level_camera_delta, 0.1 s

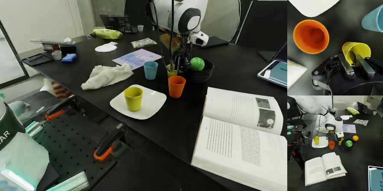R 166 377 725, -8 99 14, -32 -15 94, 33. Camera 452, -1 59 81, 100 1 0

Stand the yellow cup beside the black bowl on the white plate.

R503502504500500497467
